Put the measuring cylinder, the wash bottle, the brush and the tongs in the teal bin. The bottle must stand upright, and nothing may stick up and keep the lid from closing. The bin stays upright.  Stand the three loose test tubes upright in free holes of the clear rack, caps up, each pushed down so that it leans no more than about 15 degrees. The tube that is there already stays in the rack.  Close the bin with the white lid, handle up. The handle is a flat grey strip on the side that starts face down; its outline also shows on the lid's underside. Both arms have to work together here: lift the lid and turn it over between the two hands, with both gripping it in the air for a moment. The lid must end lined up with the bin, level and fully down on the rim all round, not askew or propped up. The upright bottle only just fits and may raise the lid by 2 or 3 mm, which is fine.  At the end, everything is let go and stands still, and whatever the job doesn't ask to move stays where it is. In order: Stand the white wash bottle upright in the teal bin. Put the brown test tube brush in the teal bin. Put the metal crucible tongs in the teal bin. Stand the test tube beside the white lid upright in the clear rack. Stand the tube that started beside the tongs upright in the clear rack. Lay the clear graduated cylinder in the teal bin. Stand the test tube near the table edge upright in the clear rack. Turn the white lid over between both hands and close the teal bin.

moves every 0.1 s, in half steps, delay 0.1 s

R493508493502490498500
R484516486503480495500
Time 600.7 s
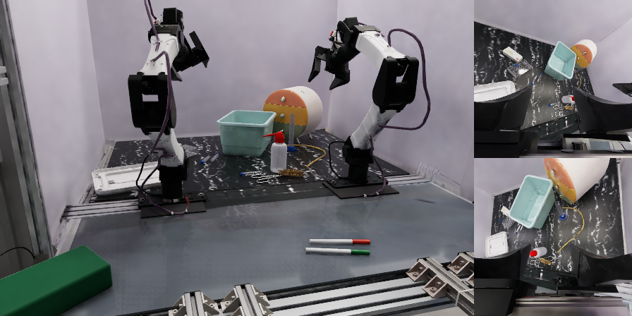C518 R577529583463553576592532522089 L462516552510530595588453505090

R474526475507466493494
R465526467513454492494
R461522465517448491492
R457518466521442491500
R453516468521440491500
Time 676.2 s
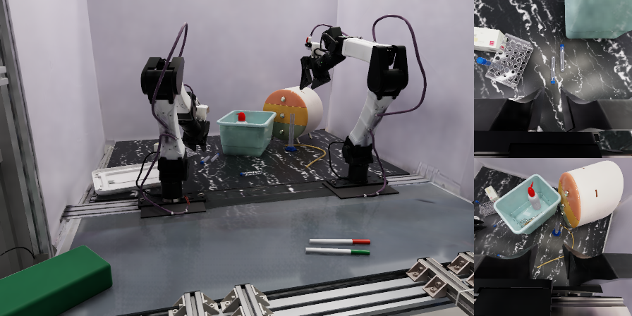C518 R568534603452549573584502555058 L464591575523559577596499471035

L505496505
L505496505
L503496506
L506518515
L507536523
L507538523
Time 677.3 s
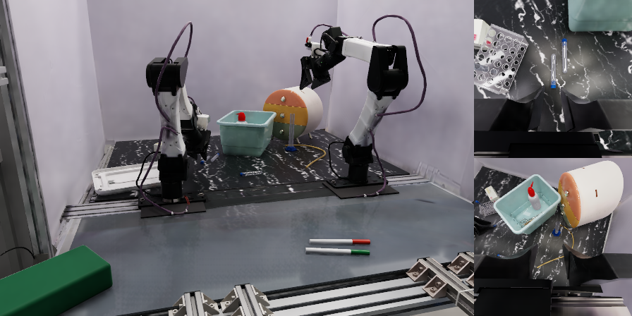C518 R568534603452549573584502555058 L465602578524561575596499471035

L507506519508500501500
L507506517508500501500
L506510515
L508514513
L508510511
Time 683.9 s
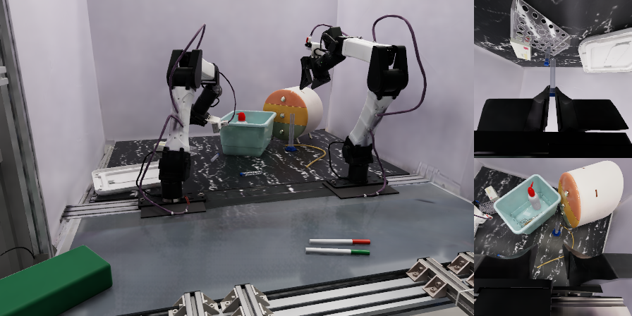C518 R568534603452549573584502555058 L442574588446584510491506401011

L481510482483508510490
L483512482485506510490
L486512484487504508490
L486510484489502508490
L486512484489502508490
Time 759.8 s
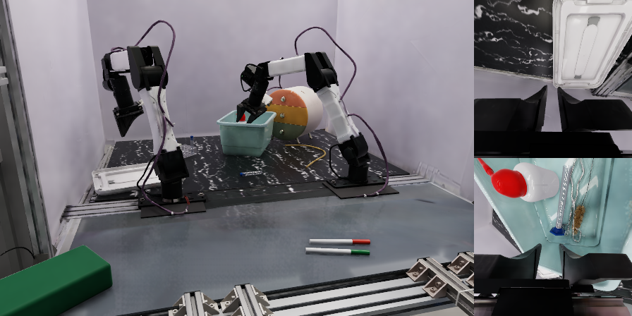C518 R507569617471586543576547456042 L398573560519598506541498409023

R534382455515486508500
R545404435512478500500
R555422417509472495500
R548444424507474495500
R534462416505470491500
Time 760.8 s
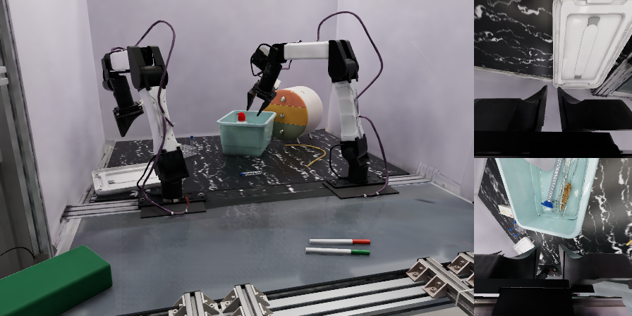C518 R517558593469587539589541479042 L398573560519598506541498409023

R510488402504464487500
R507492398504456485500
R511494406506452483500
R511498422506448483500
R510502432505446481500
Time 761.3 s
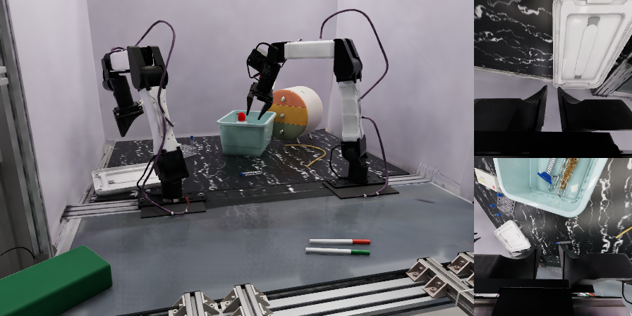C518 R515560578470590531595532500042 L398573560519598506541498409023

R508506442505444481500
R507512449503442481500
R502516455501440482500
R496522460499438482500
R493524463497436482500
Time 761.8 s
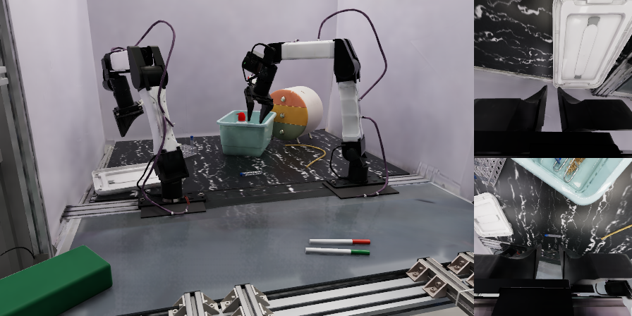C518 R516565569474594523593518533042 L398573560519598506541498409023

R489518463498436484500
R487510464498436486500
R487508464498436486500
R488508461496436486500
R489512463496436486500
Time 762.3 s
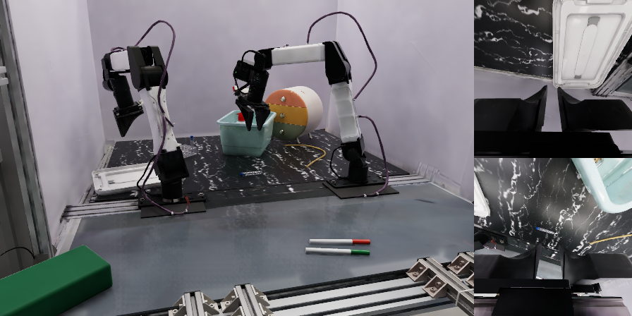C518 R513570563479597514578508563042 L398573560519598506541498409023

R491512463496436484500
R491512463496436484500
R491512463496436484500
R493512463494438485500
R493512465494438485500
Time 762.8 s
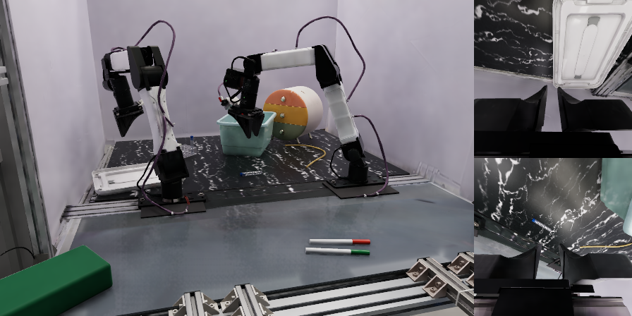C518 R511575558486599508555501583042 L398573560519598506541498409023

R493512465494438485500
R493514465494438485500
R495514464493438483500
R495514464493438483500
R495512466493438483500
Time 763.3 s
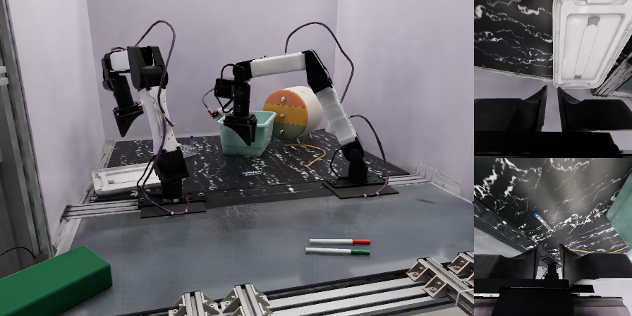C518 R509580553496600504524497597042 L398573560519598506541498409023

R497512468493440483500
R497512468493440481500
R498514470495440480500
R498518472495440480500
R503510481496454484500
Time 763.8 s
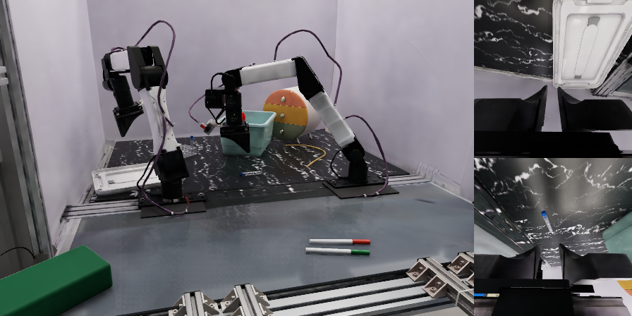C518 R506587547507600502487499599042 L398573560519598506541498409023

R506508489497468490500
R508506497497480494500
R508508497497486496500
R507514495497488496500
R507518493497490496500
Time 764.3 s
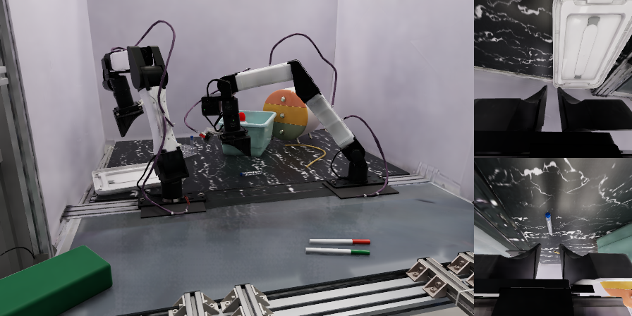C518 R507589546511599503477500597042 L398573560519598506541498409023

R505520493495490497500
R503520493496490499500
R503518493496490499500
R503514493495492497500
R503506493496494499500
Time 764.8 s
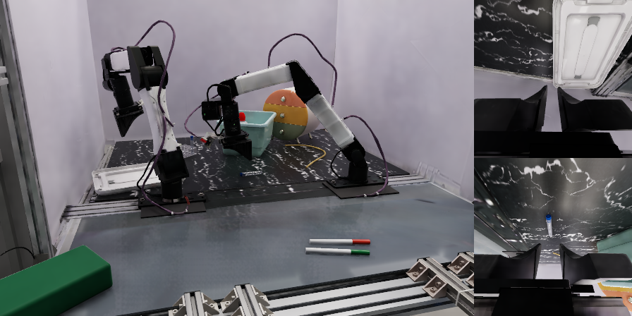C518 R507592546511599503474500597042 L398573560519598506541498409023

R503504493496496499500
R503500493
R503500493
R505500493
R505500493
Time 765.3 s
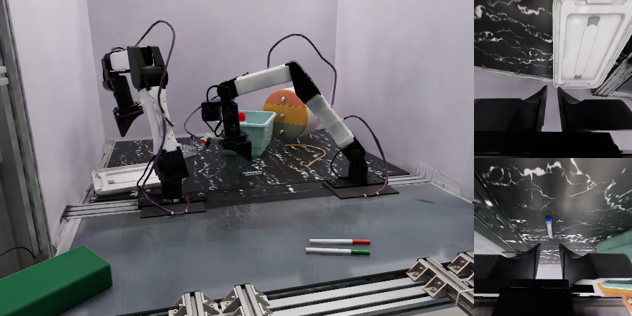C518 R507592546511599503474500596042 L398573560519598506541498409023

R505500493
R505500493
R505500493
R505500493
R503500493
R501498494
R501498496
R501498496
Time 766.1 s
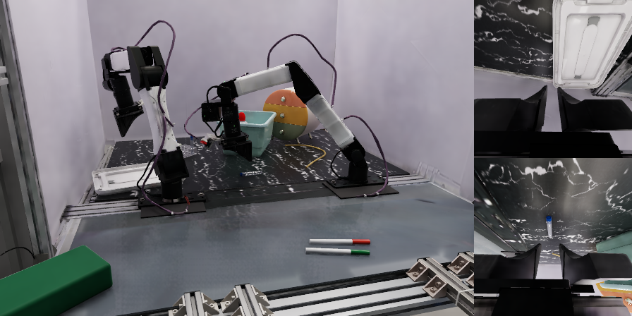C518 R507593546512599503472500596042 L398573560519598506541498409023

R501498496
R499498496
R499496496
R499496496
R499496496
R499496496
R499496496
R499496496
R500496498
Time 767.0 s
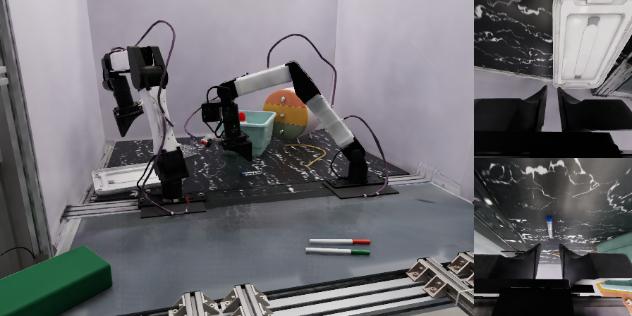C518 R508593546512599502472501596042 L398573560519598506541498409023

R500496498
hold
hold
R502522500502502500500
R502542500502504500500
R502544500
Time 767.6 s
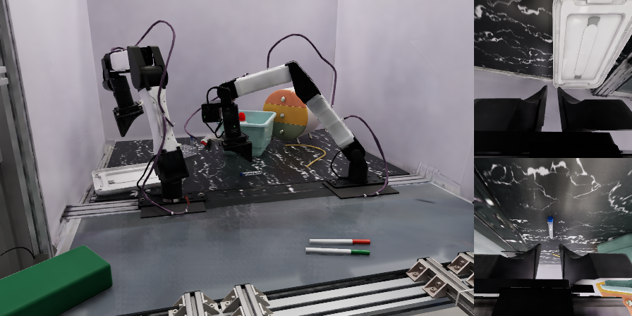C518 R509596545514599501472502596042 L398573560519598506541498409023

R496542501503506504500
R490538503503508506500
R492540503503508506500
R492536503503508504500
R492532503503506504500
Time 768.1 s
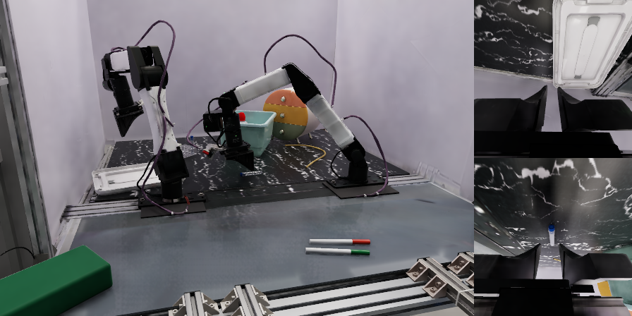C518 R509602545512599502473502596042 L398573560519598506541498409023

R492528503501506504500
R496530503500506502500
R498530502502506500500
R498530502502506500500
R498526502502506500500
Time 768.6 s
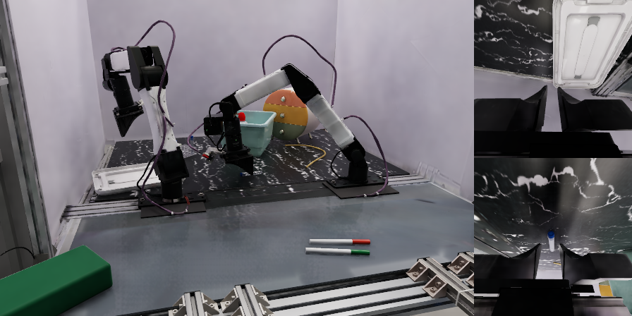C518 R509605545511599502474501596042 L398573560519598506541498409023

R500524502502506498500
R500520502502506498500
R500518502502506498500
R502516502
R502514502
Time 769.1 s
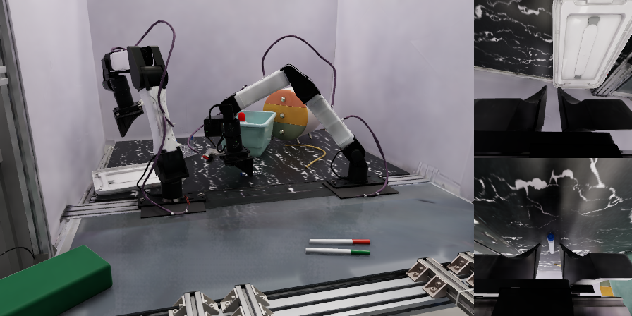C518 R508606545510599502474501597042 L398573560519598506541498409023

R504514501
R504514501
R504514501
R505514503
R502512502
R502512502
R502512502
R503512504
R502512502
R502512502
R502510502
R503510504
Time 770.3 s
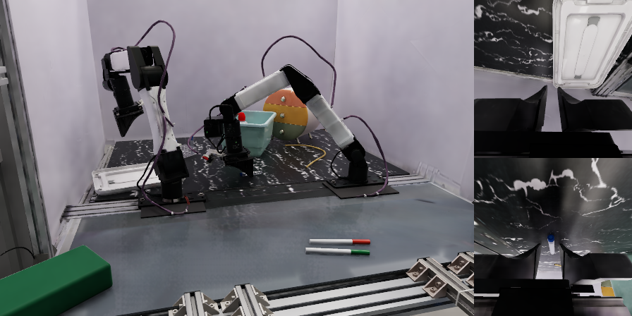C518 R509607545511599502475501597042 L398573560519598506541498409023

R503510504
R502510502
R503510504
R503510504
R503510504
R502510502
R503510504
R502510502
R502508502
R500506502
R500506502500502498460
R500506502500502498460
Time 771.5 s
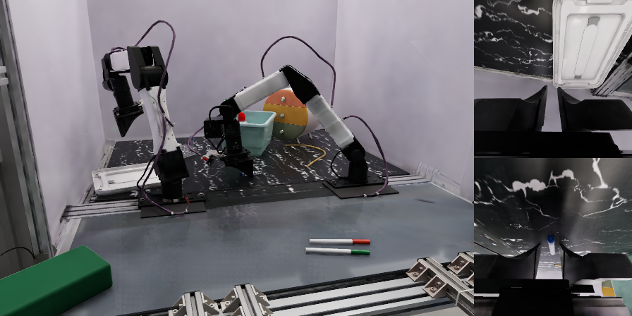C518 R509607545511599502475501597030 L398573560519598506541498409023

R500506502500502498471
R500506502500502498491
R498506502500502500491
R498506502500502500491
R498506502
R498506502
R500506502
R500506502
R500506502
R500504502
R500504502
R500504502
R500476502
R500448502
R487420510501506508491
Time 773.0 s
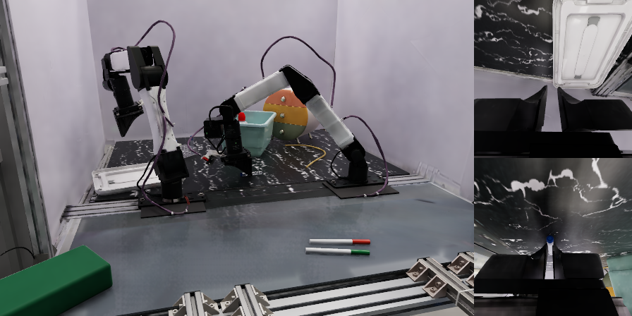C518 R509606545511599502475501597010 L398573560519598506541498409023

R477400520504510516491
R464408533508516529491
R456420543512522539491
R449426556515526548491
R436428564516530556491
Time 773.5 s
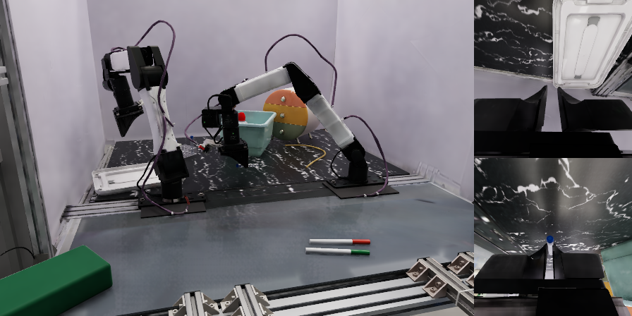C518 R503598547502600504482497598010 L398573560519598506541498409023

R431434567518530558491
R427438567521530560491
R425440569521530562491
R425436569523530561491
R421428572524532565491
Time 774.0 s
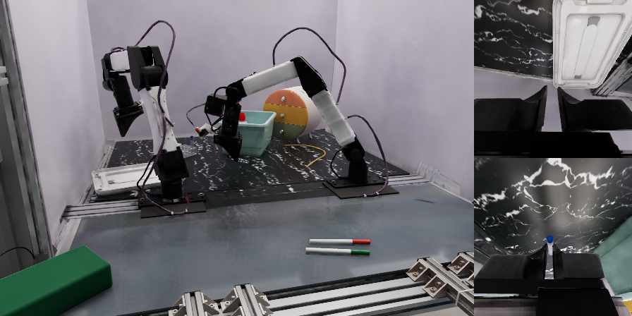C518 R495595556478597512499488599010 L398573560519598506541498409023

R416422575524532567491
R418420576524532567491
R416416579526532569491
R416414579526534569491
R418410578526534569491
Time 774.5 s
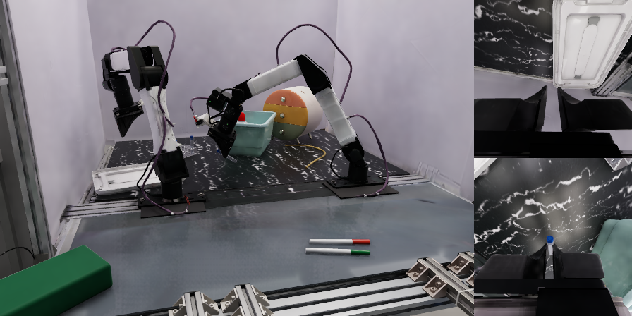C518 R484593564456586525519481596010 L398573560519598506541498409023

R416402579526534571491
R417398583527534573491
R418394587527536573491
R418390589525536573491
R416392591525536573491
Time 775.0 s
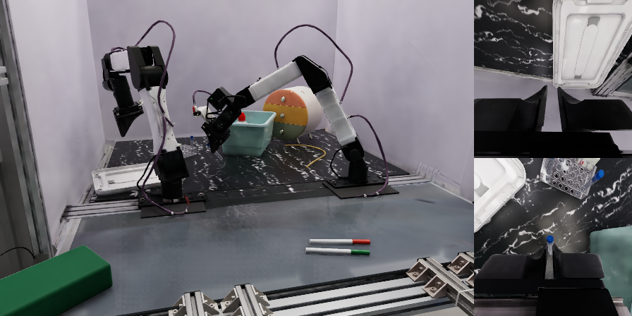C518 R472588573438567541539480590010 L398573560519598506541498409023

R416404593524536571491
R417416595524536567491
R417424597521536564491
R433422582518530554491
R431400585520530558491
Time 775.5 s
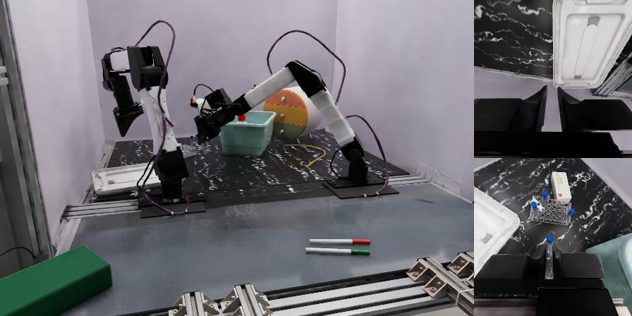C518 R459585584431546556556485581011 L398573560519598506541498409023

R433390582521528560491
R436394578520526556491
R450424572517524548491
R464446562514522540491
R472456557512520539491
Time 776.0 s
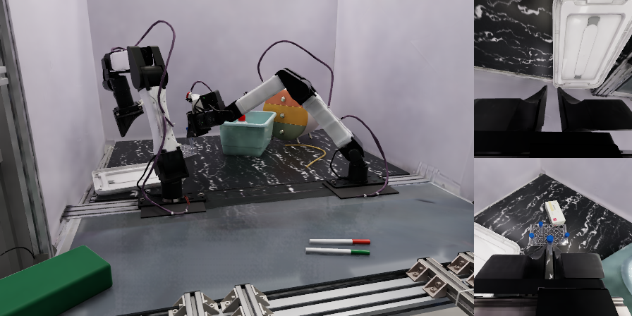C518 R449581593430527566566492574011 L398573560519598506541498409023

R479454550511518535491
R486450542511516531491
R489444538510514529491
R493442535510512527491
R495446533508510525491
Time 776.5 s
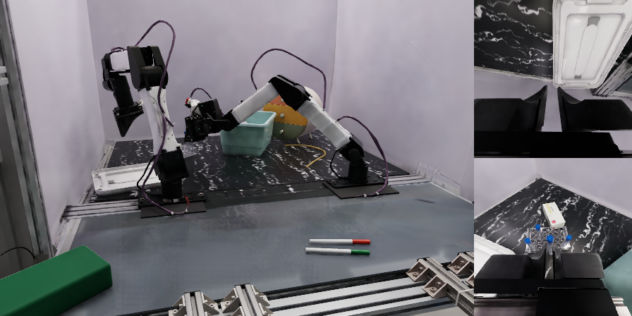C518 R447585595431523568569494572011 L398573560519598506541498409023

R494454531507510521491
R496462531507510519491
R498464531507510519491
R498460531507510519491
R500452528507510519491
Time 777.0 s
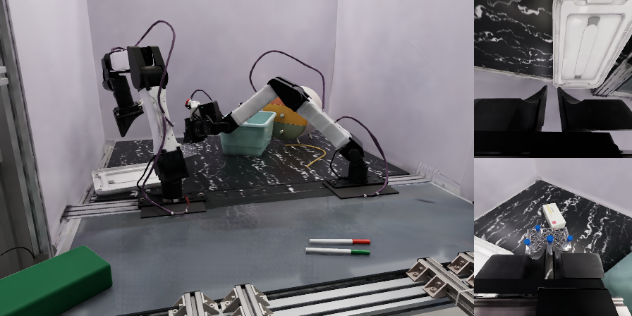C518 R446586595430522568569495572011 L398573560519598506541498409023

R500448528507508519491
R500450528507508517491
R502452528507508517491
R502452528507508517491
R502452528507508517491
R502454528506508515491
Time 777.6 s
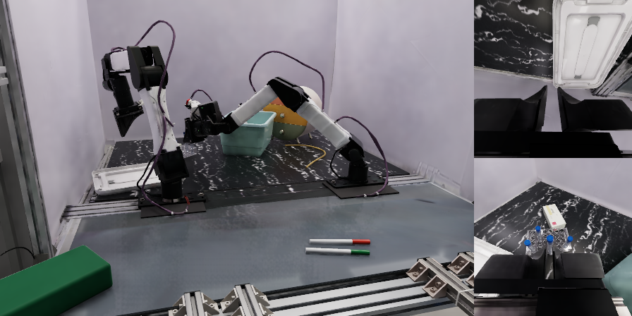C518 R446585595430521569569496572011 L398573560519598506541498409023

R502454528506508515491
R502456528506508515491
R502454526506508515491
R502454526506508515491
R502456526506508515491
R502454526506508515491
R502454526506508515491
R502454528506508515491
R502454528506508515491
R502454526506508515491
R502454528506508515491
R502454526506508515491
R502454526506508515491
R502454526506508515491
R502456528506508515491
R502454526506508515491
R502458526506508513491
R501460522506508513491
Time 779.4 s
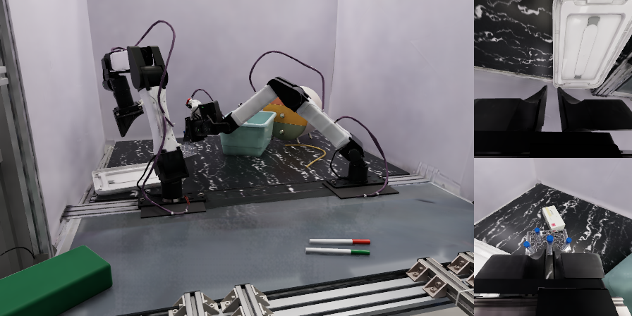C518 R446585596431520569570496571011 L398573560519598506541498409023

R501460518504506512491
R501462518504506512491
R501462518504506512491
R501462518504506512491
R498464516506504511491
R496464515506504513491
R496464515506502513491
R494466513506500513491
R496470513506500511491
R496472513505500509491
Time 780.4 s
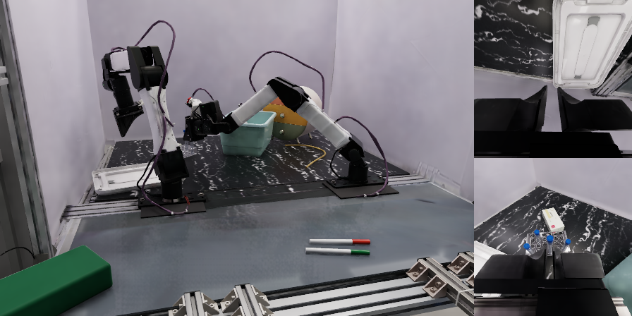C518 R446583596430517570570497571011 L398573560519598506541498409023

R498476512503500510491
R498476512503500510491
R498476512503500508491
R498476512503500508491
R497478510503500508491
R500478512503500508491
R497478510503500508491
R500478512503502508491
R500478512503502508491
R500478512503502508491
R500478512503502508491
R500478512503502508491
R499478510503500508491
R499480508503500508491
R499484504
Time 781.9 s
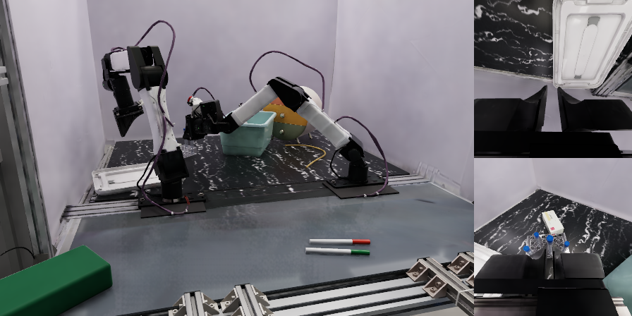C518 R446582598430515570571499571011 L398573560519598506541498409023

R496488501
R498492498
R498492498
R498494498
R498494498
R498494498
R498494498
R498494498
R496500499502500500491
R496506499
R494510499504500497491
R494514499
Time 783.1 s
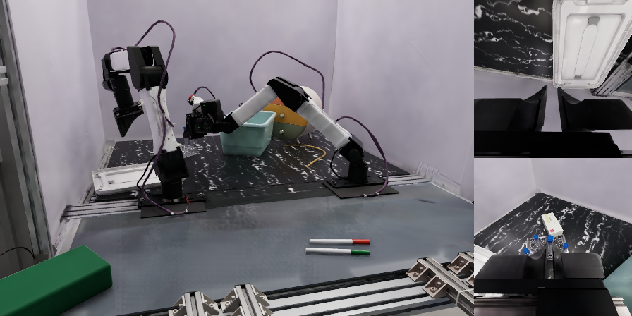C518 R446581598430514570571499571011 L398573560519598506541498409023

R496516499
R496512499
R496506499
R496504499
R496508499
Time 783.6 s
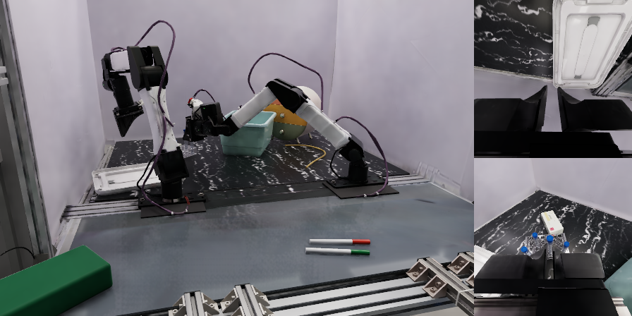C518 R446584598430514570571499571011 L398573560519598506541498409023

R498512498
R498514498
R497514496
R498516498
R500520498
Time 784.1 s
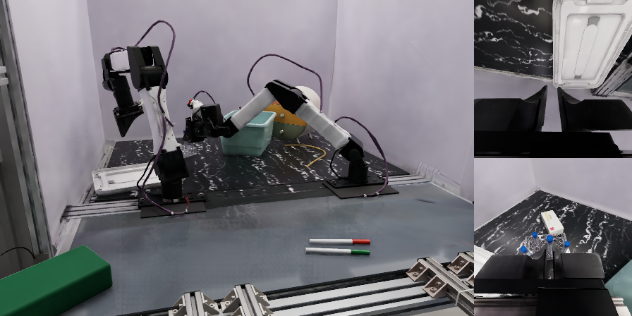C518 R445585599430513570571499571011 L398573560519598506541498409023

R499524496
R499522496
R499524496
R501526496
R501524496
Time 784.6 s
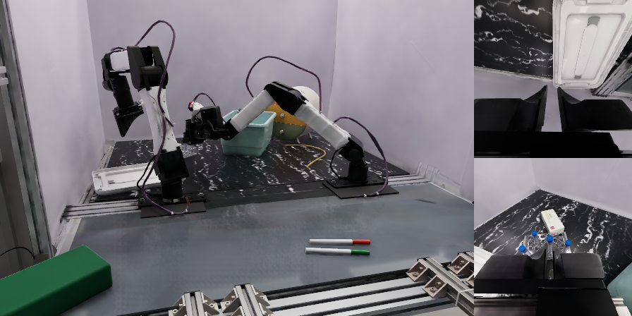C518 R445587599430513570571499571011 L398573560519598506541498409023

R501526496
R501530496
R501528496
R503530495
R503530495
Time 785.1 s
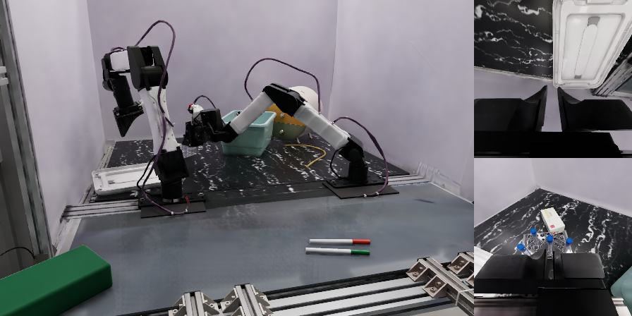C518 R445590599430513570571499571011 L398573560519598506541498409023

R503526495
R503524495
R503522495
R503520495
R503518495
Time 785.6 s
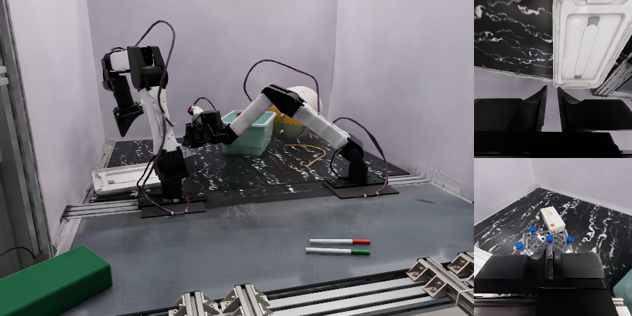C518 R445590599430512570571499571011 L398573560519598506541498409023

R503518495
R503518495
R503518495
R503518495
R503516495
R503510495
R504506497
hold
